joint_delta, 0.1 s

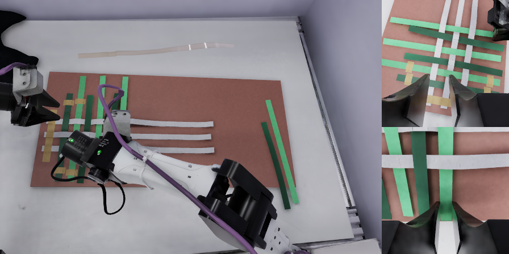R joints 61 129 102 -52 22 60, 252 81 30, 42 -3 -91, -2 -100 2, 15. L joints 7 109 81 -61 62 88, 366 221 128, 13 -87 -47, -99 -15 1, 31. Camera 18 -1 847, 39 -12 -91, -4 -99 11

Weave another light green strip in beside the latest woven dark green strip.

R499500500501500500495 L500499501500497500501
